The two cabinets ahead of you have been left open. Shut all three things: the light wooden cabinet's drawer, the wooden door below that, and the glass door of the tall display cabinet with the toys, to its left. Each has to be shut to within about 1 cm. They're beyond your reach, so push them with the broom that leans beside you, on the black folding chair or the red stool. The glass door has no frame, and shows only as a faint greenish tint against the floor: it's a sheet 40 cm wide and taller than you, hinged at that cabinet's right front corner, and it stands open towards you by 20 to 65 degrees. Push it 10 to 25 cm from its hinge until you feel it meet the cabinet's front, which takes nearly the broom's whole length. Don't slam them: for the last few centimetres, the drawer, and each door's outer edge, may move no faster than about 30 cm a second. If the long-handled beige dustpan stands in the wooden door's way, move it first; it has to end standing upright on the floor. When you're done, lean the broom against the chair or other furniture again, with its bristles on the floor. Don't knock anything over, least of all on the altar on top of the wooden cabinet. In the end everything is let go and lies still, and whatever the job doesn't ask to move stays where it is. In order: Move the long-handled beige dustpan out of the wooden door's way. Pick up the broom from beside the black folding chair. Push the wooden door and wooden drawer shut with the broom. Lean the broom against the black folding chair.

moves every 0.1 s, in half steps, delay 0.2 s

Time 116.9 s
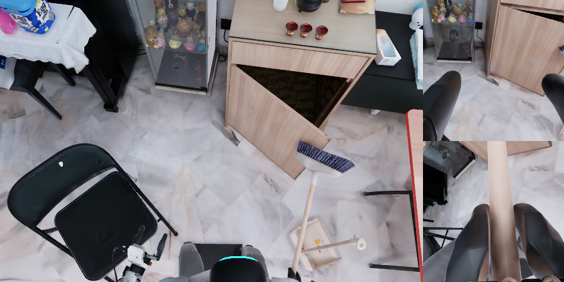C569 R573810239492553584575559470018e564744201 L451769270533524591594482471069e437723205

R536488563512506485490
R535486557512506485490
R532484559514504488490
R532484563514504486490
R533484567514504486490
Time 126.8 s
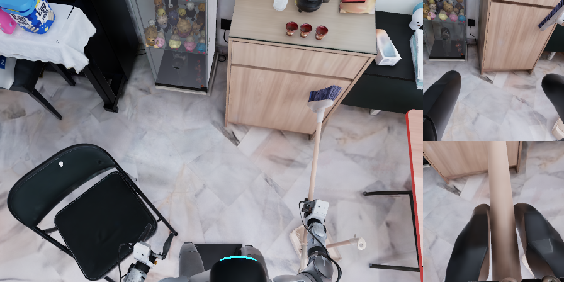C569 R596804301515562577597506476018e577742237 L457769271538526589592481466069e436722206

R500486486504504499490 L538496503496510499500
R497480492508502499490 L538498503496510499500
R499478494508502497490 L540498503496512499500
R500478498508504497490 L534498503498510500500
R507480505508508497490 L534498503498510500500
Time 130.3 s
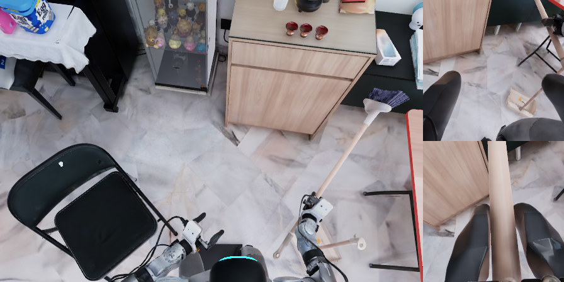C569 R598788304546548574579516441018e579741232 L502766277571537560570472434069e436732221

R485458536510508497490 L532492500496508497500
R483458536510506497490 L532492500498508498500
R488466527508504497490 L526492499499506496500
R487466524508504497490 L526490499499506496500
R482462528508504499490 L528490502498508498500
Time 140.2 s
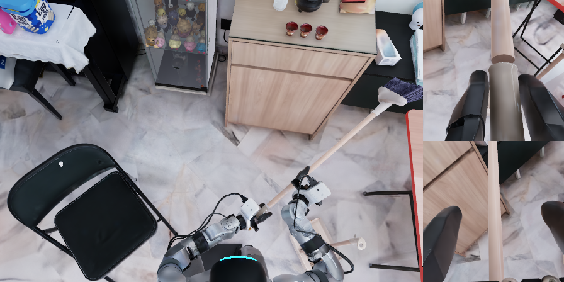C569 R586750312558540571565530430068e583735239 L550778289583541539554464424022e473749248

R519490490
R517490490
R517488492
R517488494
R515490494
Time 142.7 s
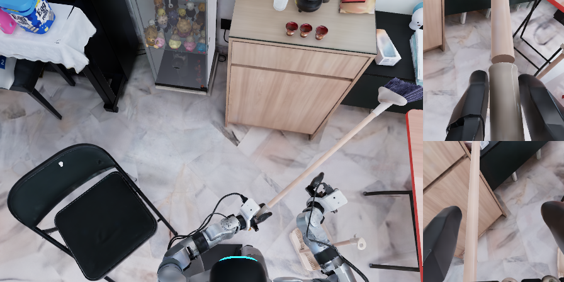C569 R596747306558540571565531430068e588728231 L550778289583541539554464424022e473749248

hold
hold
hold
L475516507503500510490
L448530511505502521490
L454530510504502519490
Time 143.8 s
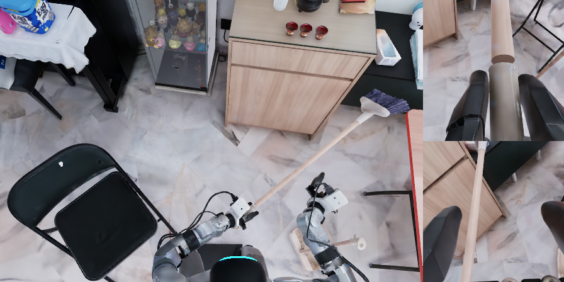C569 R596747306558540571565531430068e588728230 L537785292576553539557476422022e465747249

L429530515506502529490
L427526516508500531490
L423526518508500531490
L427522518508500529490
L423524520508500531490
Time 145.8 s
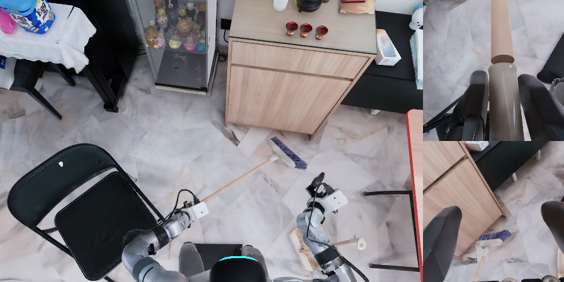C569 R596747306558540571565531430068e588728230 L478804295517589541542531415022e445734250

L391500516508498543490
L403496517509498538490
L393494514509498542490
L385492513508498545490
L399492515509498542490
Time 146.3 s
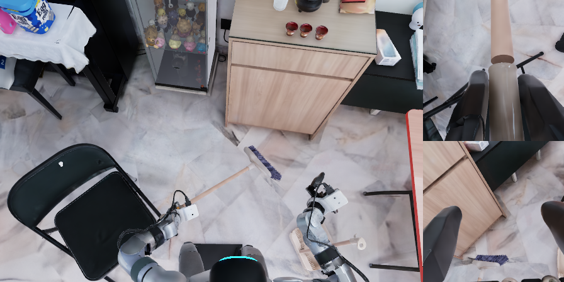C569 R596747306558540571565531430068e588728230 L465806294501591541530539413022e443732250

L389490513508498545490
L379486512509498550490
L395484514509498542490
L386480511510498546490
L378476510509500550490
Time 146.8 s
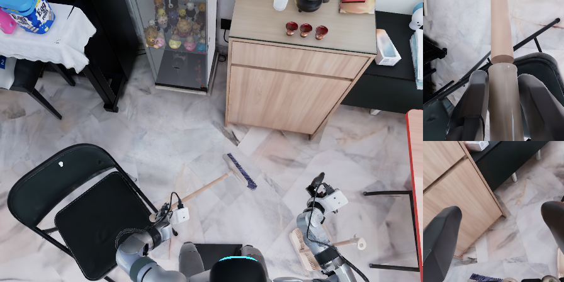C569 R596747306558540571565531430068e588728230 L452807294484589542515544412022e442730250

L395476512510500544490
L384472509510498548490
L380468508509500550490
L392468508510500546490
L394464506510498544490
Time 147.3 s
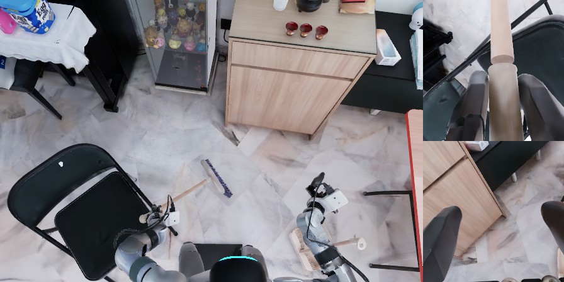C569 R596747306558540571565531430068e588728230 L439807292469585543501545411022e442730250

L398462509511498542490
L404464507511500540490
L408464506509498538490
L414464507511496536490
L420464507512496532490
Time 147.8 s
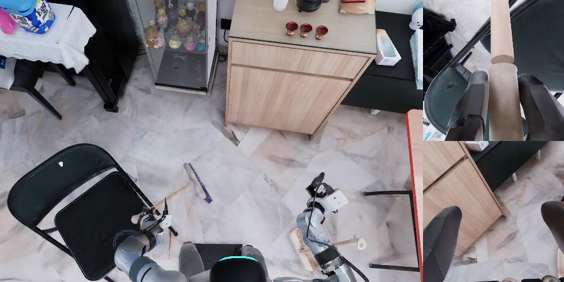C569 R596747306558540571565531430068e588728230 L430806291459580544489544411022e442730250

L424462508512496532490
L426462508510496530490
L427462506510496530490
L427462506510496530490
L427462506510496530490
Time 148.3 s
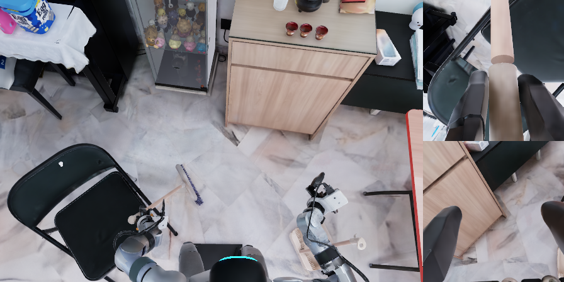C569 R596747306558540571565531430068e588728230 L426806291455577545485543411022e442730250

L425460506510496532490
L428462507510494530490
L434462507511494526490
L438462508511494524490
L440464508511494524490
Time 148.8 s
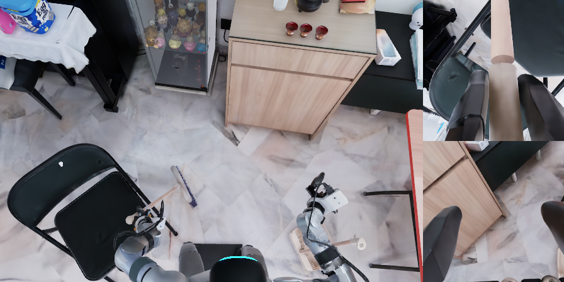C569 R596747306558540571565531430068e588728230 L424805291452575546481542411022e442730250

L440464508511494524490
L440464508511494524490
L449468505510494519490
L465478503506496513490
L482488502503498506490
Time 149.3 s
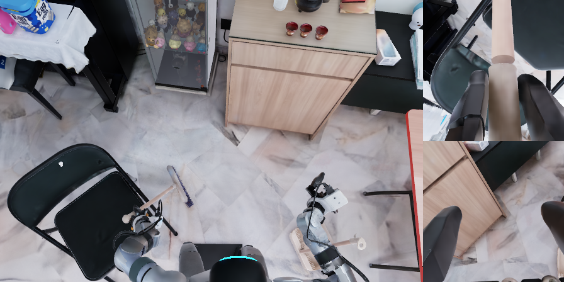C569 R596747306558540571565531430068e588728230 L420803291448571547480543412022e442730249

L496498501
hold
hold
hold
hold
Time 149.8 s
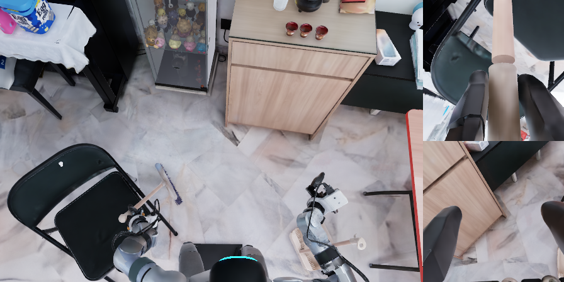C569 R596747306558540571565531430068e588728230 L417801292444568548479544413022e442730249

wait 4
L494518497500502502490
L487536494501502504490
L481544493501502504490
L476538495501502504490
L476526499
L478520497
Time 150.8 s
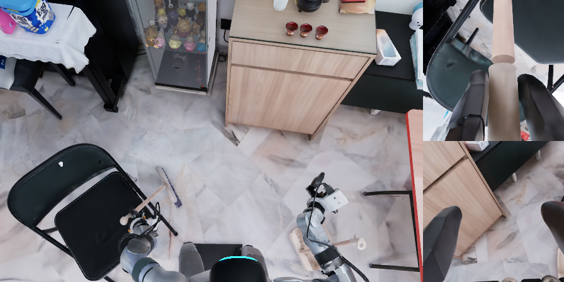C569 R596747306558540571565531430068e588728230 L416808290444567549477544413022e445736248

L485514494
L491508493
L497506492498498500539
L499506492498500500539
L500508488496498499531
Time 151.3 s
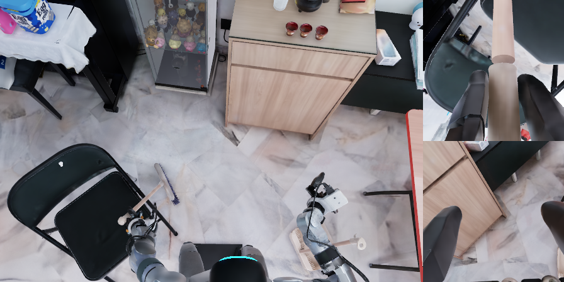C569 R596747306558540571565531430068e588728230 L413810291443565551475546415025e450740248

L502510486494498497511
L504510488494498497500
L503508490
L499502496
hold
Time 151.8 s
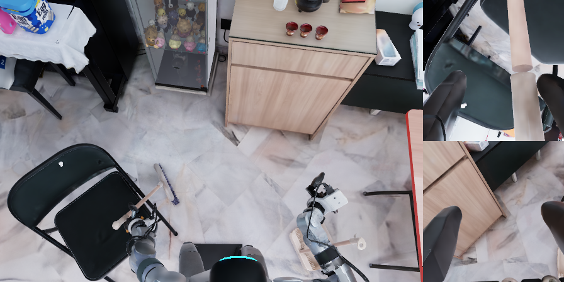C569 R596747306558540571565531430068e588728230 L413811291443565551475545414060e449740248

L505494495500500500509
L511488491500500500509
L520478483500500500505
L529470482
L540460475
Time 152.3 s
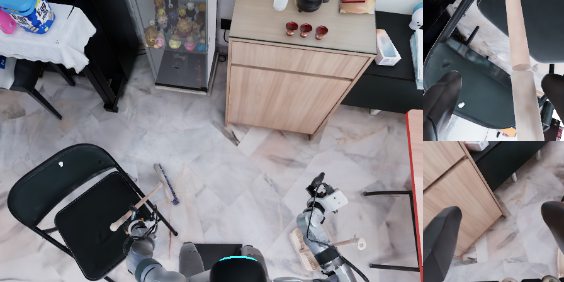C569 R596747306558540571565531430068e588728230 L414810289443566549476544414068e447738247

L550454470
L553452467
L551454468
L535470482
L517484494
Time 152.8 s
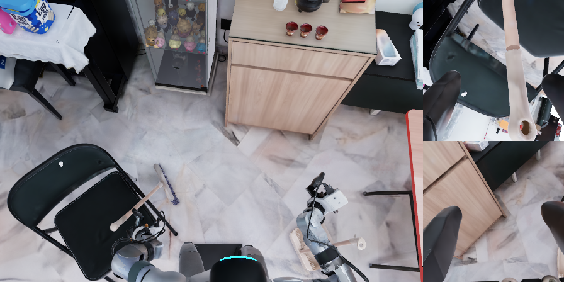C569 R596747306558540571565531430068e588728230 L421801282442565549476544413069e440731245

L506496501
L504496503
L503496504
L504498503
L502498502
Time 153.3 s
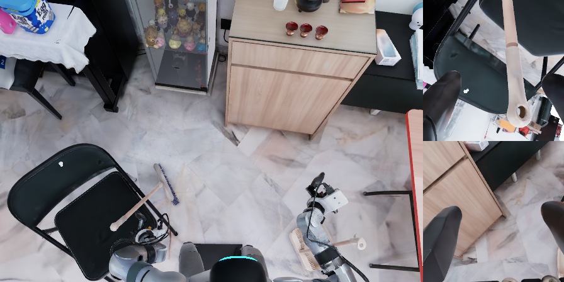C569 R596747306558540571565531430068e588728230 L424798280443565549476544414069e439729245

hold
hold
hold
hold
hold
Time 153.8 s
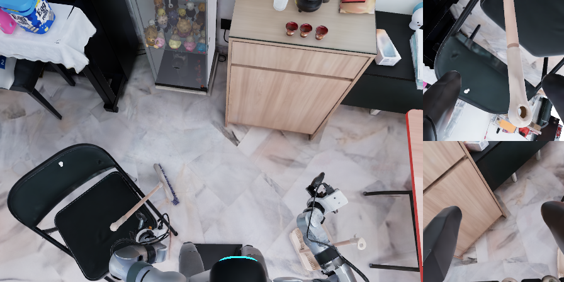C569 R596747306558540571565531430068e588728230 L424798280443565550476544414069e439729245

hold
hold
hold
hold
hold
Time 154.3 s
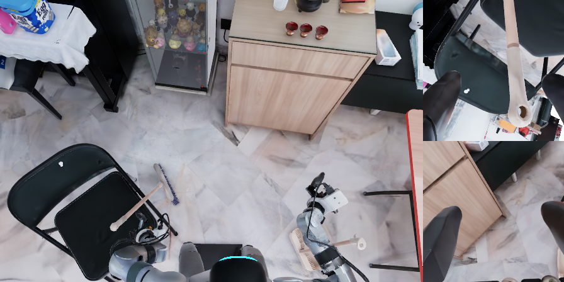C569 R596747306558540571565531430068e588728230 L424798280443565550476545414069e439729245

hold
hold
hold
hold
hold
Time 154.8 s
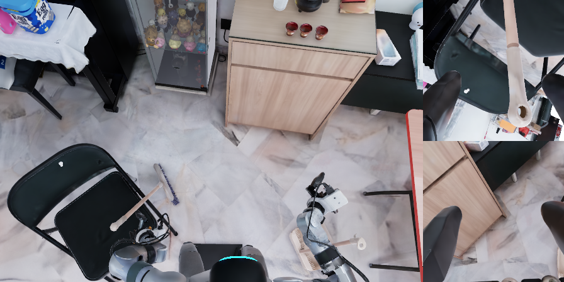C569 R596747306558540571565531430068e588728230 L424798280443565550476544414069e439729245

done
